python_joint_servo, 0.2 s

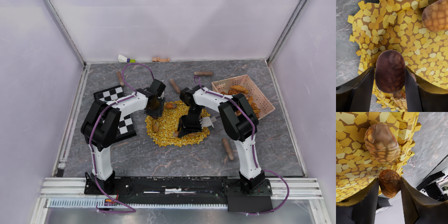R joints 34 124 87 -68 -23 118, 245 -22 36, -42 20 -89, -91 -9 41, 31. L joints -31 113 75 -31 -7 -17, 356 104 32, 37 -9 -93, -21 -98 1, 39. Camera -153 0 959, 49 4 -87, 1 -100 -4
right.servo_j([0.588, 2.166, 1.523, -1.188, -0.405, 2.063])
right.gripper.move(0.031)
left.servo_j([-0.537, 1.965, 1.303, -0.541, -0.119, -0.302])
left.gripper.move(0.039)

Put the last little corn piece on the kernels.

right.servo_j([0.588, 2.166, 1.523, -1.188, -0.405, 2.062])
right.gripper.move(0.045)
left.servo_j([-0.537, 1.964, 1.302, -0.540, -0.119, -0.302])
left.gripper.move(0.052)
